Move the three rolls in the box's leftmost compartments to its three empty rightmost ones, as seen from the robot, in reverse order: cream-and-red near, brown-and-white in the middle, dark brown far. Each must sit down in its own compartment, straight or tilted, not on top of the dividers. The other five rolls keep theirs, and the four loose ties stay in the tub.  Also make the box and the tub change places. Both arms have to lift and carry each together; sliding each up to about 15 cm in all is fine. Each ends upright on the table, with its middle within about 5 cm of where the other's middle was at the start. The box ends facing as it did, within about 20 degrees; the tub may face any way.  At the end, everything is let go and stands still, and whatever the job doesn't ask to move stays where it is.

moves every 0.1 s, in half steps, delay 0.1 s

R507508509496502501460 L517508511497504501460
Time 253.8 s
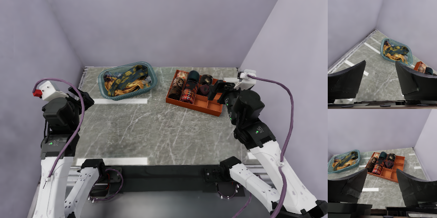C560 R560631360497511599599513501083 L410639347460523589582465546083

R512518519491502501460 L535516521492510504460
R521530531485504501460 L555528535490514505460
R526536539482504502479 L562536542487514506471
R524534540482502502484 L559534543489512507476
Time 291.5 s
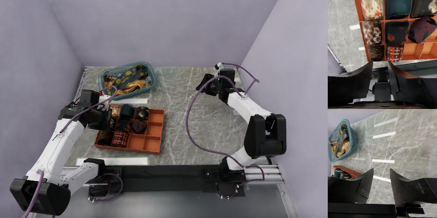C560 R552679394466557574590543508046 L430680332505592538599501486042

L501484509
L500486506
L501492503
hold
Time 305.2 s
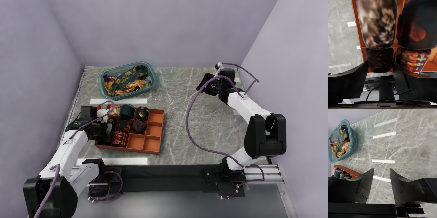C560 R552679394466557574590543508046 L423703328504593536599499490065

L497522497
L497524497
L497526497
L497528497
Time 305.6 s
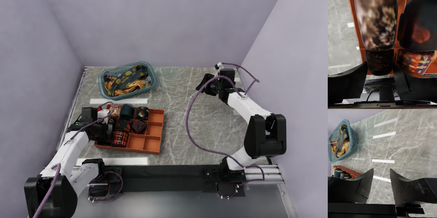C560 R552679394466557574590543508046 L423705328504593537599500490065

L497526497
L497524497
L498520495
L498516495
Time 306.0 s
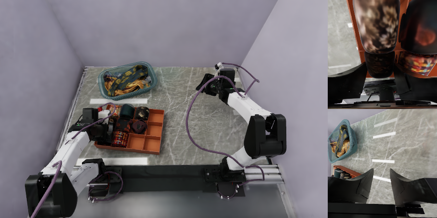C560 R552679394466557574590543508046 L423707328504593537600500490066

L498514493
L498512493
L498512493
L498512493
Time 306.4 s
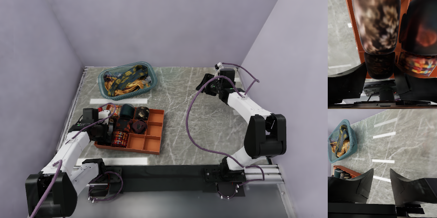C560 R552679394466557574590543508046 L423708329504593537600500490066

L498510493
L498510493
L498508493
L498506493497498501475
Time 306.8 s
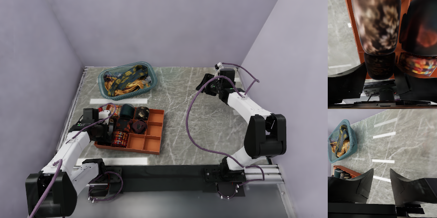C560 R552679394466557574590543508046 L423708329504593537600500490066

L498504493497498501475
L499504491496498501478
L498504493496498501478
L498498493496498501478
L498490493
L500480494
L499470496
L499462496
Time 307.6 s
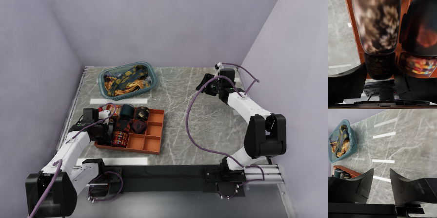C560 R552679394466557574590543508046 L423708328504593537600500490063

L498454499
L499460502
L499470502
L499478502
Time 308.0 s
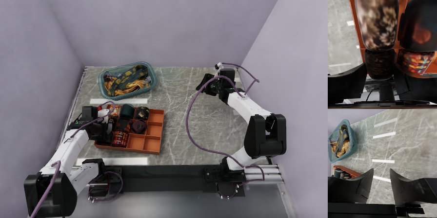C560 R552679394466557574590543508046 L423705328504594535600500490063

L499478502
L499478502
L499478504
L499482504
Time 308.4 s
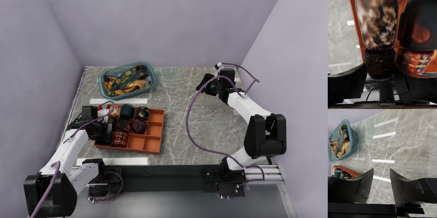C560 R552679394466557574590543508046 L423704328504594535600500490063

L499488502
L500496500
hold
hold
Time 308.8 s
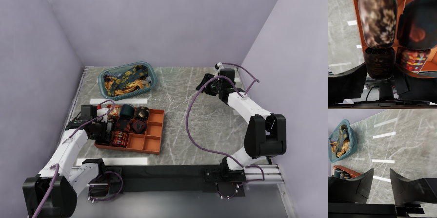C560 R552679394466557574590543508046 L423702328503594535600500491063

hold
hold
L501480504
L499458508
L500420506
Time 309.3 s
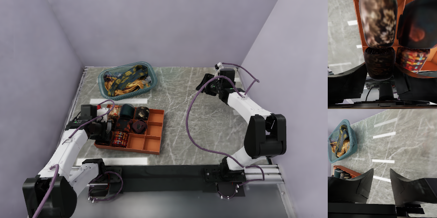C560 R552679394466557574590543508046 L423701328503593535600500491063

L500396500
L519388501
L537392505
L561440507492500499490
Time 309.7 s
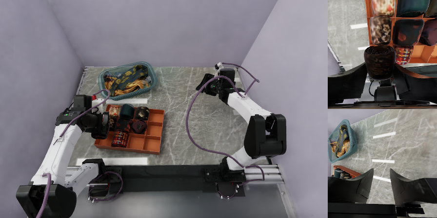C560 R552679394466557574590543508046 L424683332503591541600501490063

L569484515487496500490
L573514520487492502490
L546514519491490501490
L548506532497488501490
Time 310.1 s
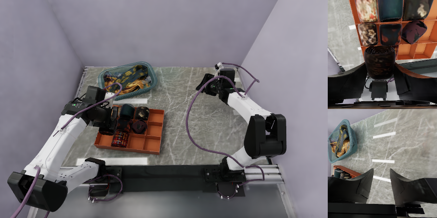C560 R552679394466557574590543508046 L436678334505593536599500485063

L555502541502488501490
L572502554504490501490
L560506545504494499490
L557506548507492498490
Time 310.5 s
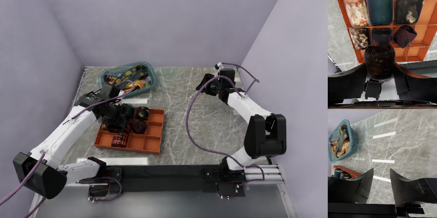C560 R552679394466557574590543508046 L445678337504594533599501486063

L560504552507490498490
L576502562507492498490
L564506553507494498490
L561508550507494498490
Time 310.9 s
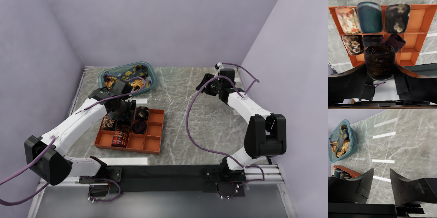C560 R552679394466557574590543508046 L455679343503594533599501488063

L563504550507494498490
L579502558507494498490
L564508547504496499490
L560512545504496499490
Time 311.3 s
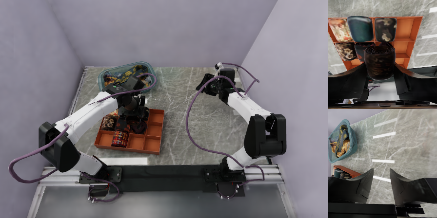C560 R552679394466557574590543508046 L465679349503594534599501488063

L560510545504494499490
L574506554506496500490
L562508542
L552512534
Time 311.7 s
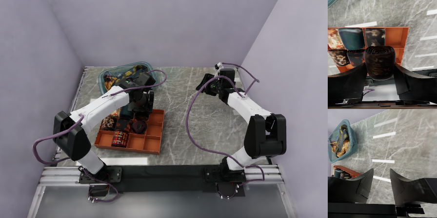C560 R552679394466557574590543508046 L476679355504594535599500489063

L542512532
L541508534
L537512528
L527516518
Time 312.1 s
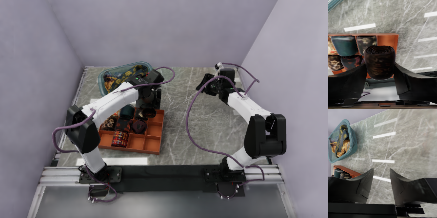C560 R552679394466557574590543508046 L483680360505593536599499489063

L518512515498496506490
L514512514
L512512513
L511514510
